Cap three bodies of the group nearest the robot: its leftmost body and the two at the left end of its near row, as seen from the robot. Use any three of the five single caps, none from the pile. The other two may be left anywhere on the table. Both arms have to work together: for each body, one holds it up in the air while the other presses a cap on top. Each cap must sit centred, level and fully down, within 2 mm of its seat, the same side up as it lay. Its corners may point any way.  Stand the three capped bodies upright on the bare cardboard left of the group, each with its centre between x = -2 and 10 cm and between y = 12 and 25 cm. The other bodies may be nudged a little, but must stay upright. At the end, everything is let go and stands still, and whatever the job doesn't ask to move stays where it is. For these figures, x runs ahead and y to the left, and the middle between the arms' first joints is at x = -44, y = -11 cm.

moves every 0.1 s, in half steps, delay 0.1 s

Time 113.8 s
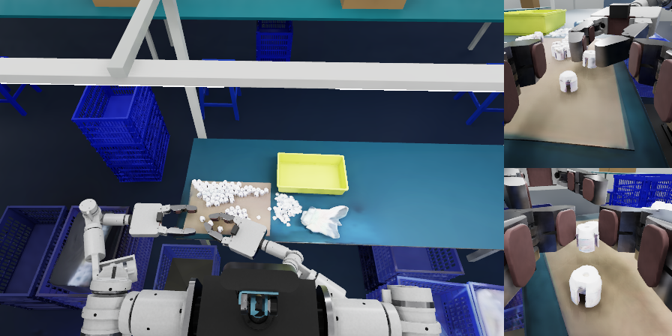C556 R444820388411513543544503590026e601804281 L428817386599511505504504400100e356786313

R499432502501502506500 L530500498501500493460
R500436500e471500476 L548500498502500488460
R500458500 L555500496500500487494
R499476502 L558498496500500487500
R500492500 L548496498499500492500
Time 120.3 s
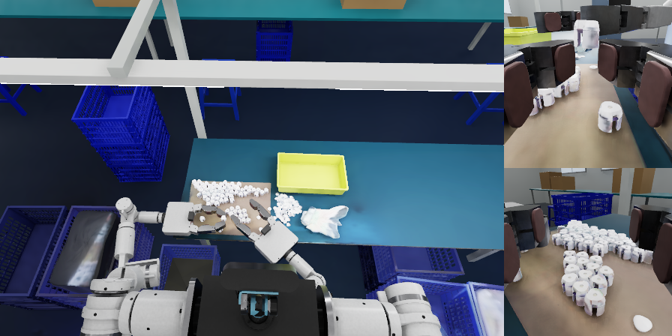C556 R489808396433504575575503566101e598800240 L467815386600500496496504400026e375794315

R582536523500524503500 L548500501500506500500
R548540514500516503500 L526500500
R517548504499506502500 L507498498
R504536501
R501526498
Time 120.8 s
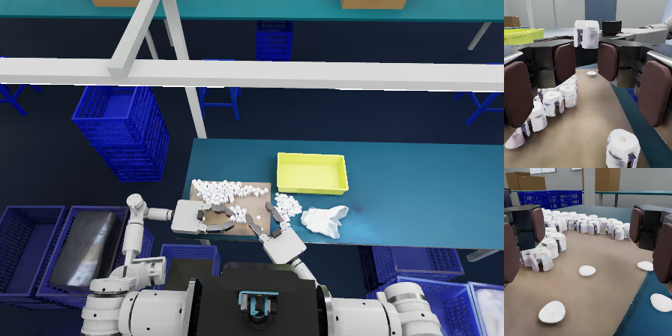C556 R504820400446504584584505554101e599798234 L476814385600500492492504400026e380794318

R498512499
R498504499
hold
hold
R500500500500502500460
R500500500500506500460
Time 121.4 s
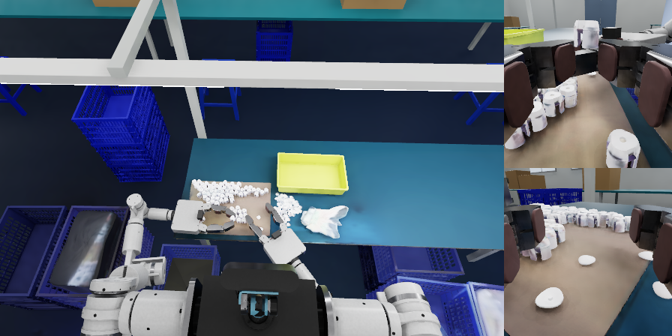C556 R504821400446504584584504554085e599798234 L476814385600500492492504400026e380794318

R501498498500510500476
R501500496500512500480
R502500494500514500500
R502502494498514499500
R501504496497512500500
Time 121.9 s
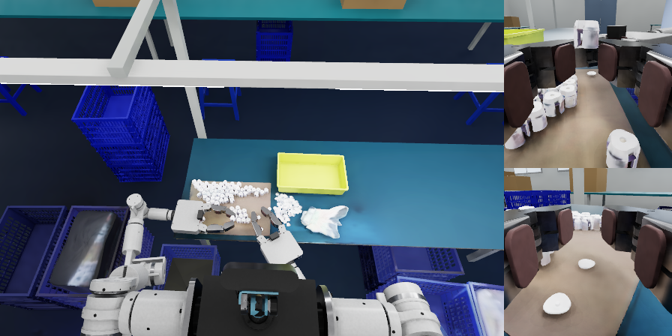C556 R504820399455503589589503545042e588794229 L476814385600500492492504400026e380794318

R503504497499512502500
R500514497500508500500
R500524497
R500524500
R500520500
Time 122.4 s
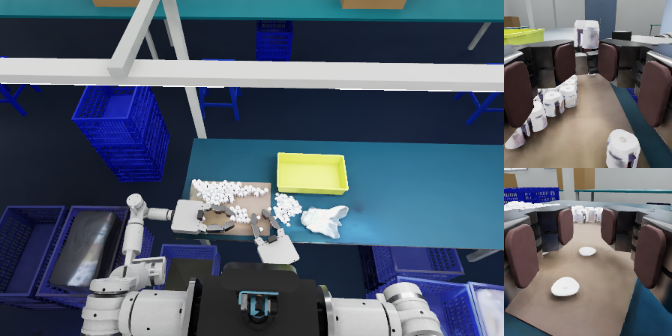C556 R505825398461504592592504539041e582791227 L476814385600500492492504400026e380794318

R498514499e520512511
R500510500e520510511
R500508500
R500508500
R498508499
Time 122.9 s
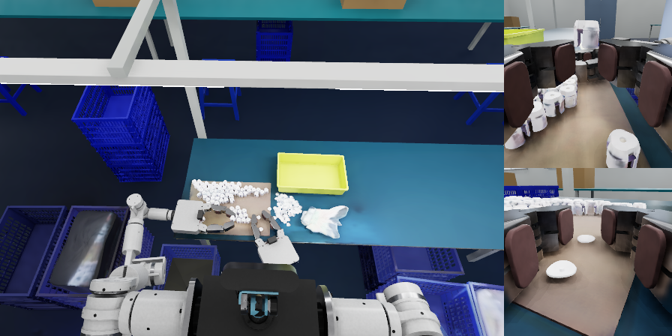C556 R505827398461504592592504539041e585793229 L476814385600500492492504400026e380794318

R500506500
hold
Re509504505
Re507504504
hold
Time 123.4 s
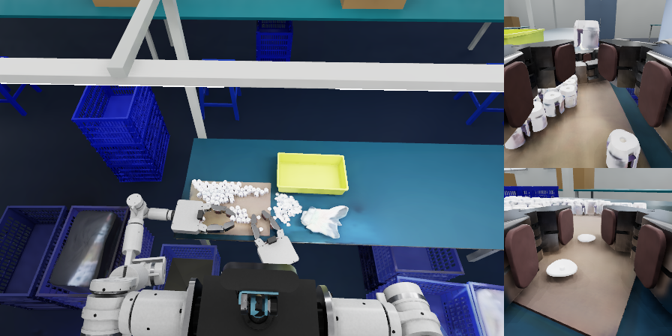C556 R505827398461503592592504539041e587794230 L476814385600500492492504400026e380794318

hold
hold
hold
R501498498
R500496497
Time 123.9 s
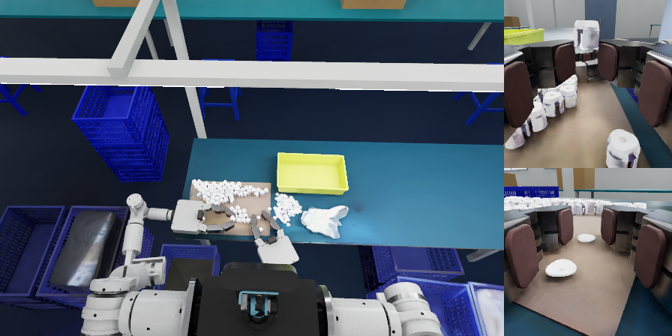C556 R505827398461503592592503539041e587794230 L476814385600500492492504400026e380794318

R500498497
R501502496
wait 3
Re511506506
Re511504506
hold
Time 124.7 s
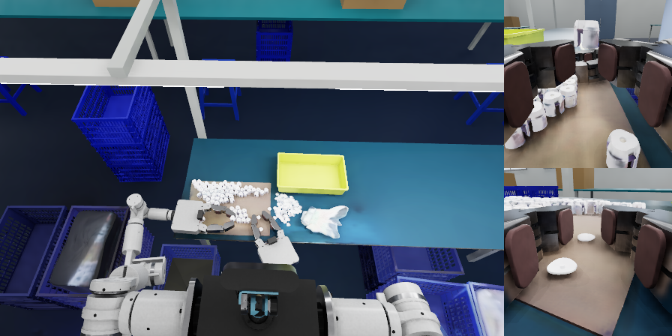C556 R505827398461504592592504539041e588794230 L476814385600500492492504400026e380794318

hold
hold
hold
hold
hold
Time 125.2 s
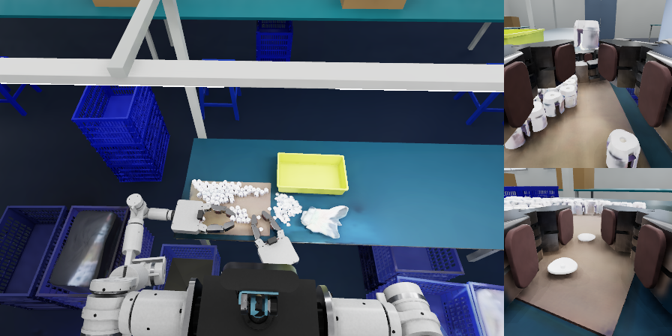C556 R505827398461504592592504539041e588794230 L476814385600500492492504400026e380794318

hold
R500502500500502500483
R500502500500502500483
hold
hold
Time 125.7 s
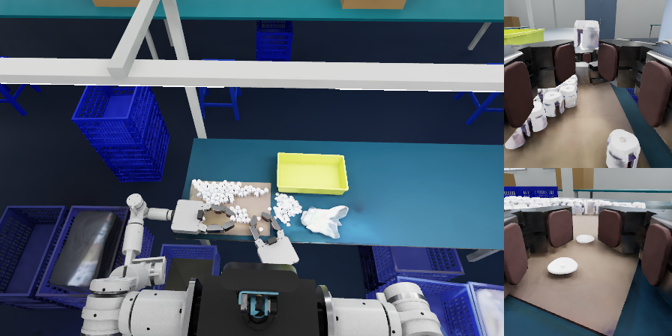C556 R505827398461503592592503539022e588795230 L476814385600500492492504400026e380794318

hold
Re514506509
Re515506507
hold
hold
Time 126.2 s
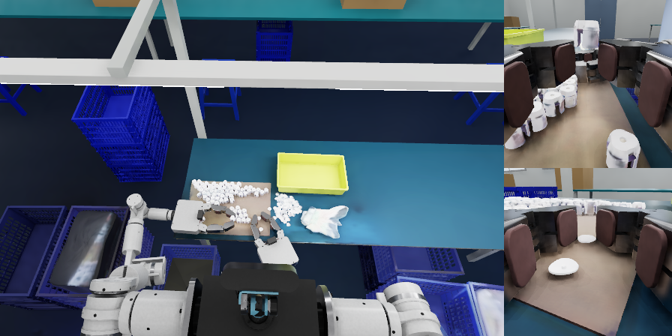C556 R505827398462503592592504538023e589795231 L476814385600500492492504400026e380794318

hold
hold
hold
hold
hold
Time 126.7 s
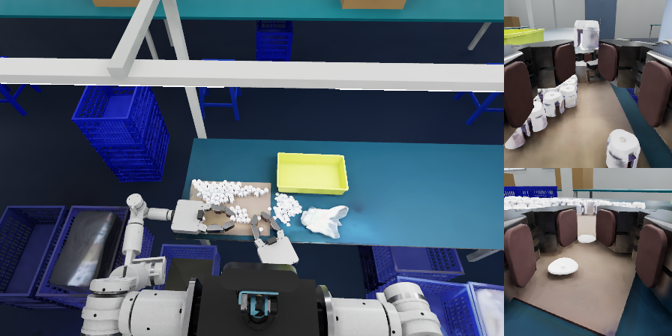C556 R505827398462503592592504538023e589795231 L476814385600500492492504400026e380794318

hold
R500502500
hold
R500504500502500501500
R500504500502500504500e529514521
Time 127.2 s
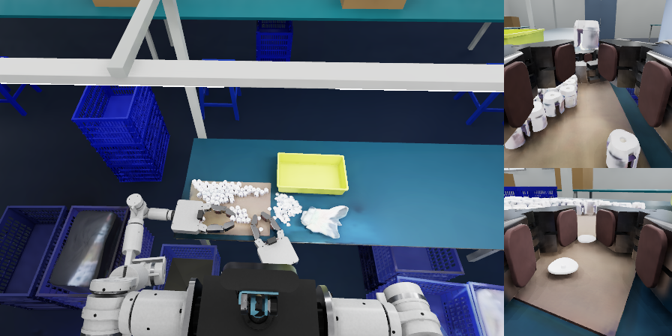C556 R505827398462502592592504538023e591796232 L476814385600500492492504400026e380794318

R498504499502500501500e526512519
R498502499504498498500
hold
Re502502501
R500500500
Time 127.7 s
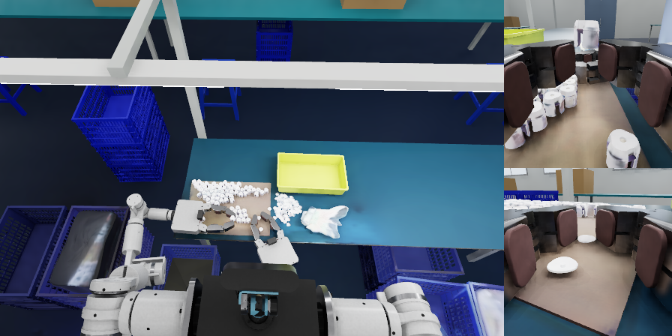C556 R505827398461500592592503539023e595798235 L476814385600500492492504400026e380794318

R502498501
R500490500
R500484500
R500486500e506500499
R500488500e509502502
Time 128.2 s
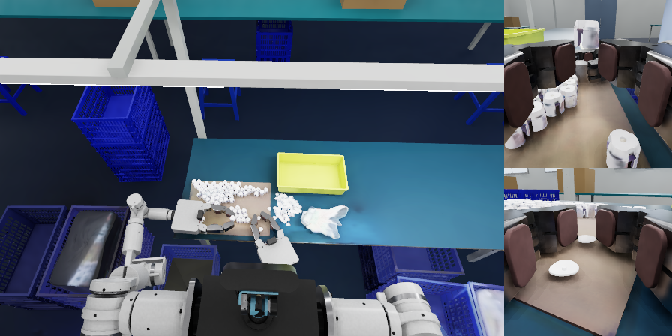C556 R505826398461501592592503539023e594797234 L476814385600500492492504400026e380794318

R500492500
hold
hold
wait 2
R501500496499496502500
R502500494499490502500
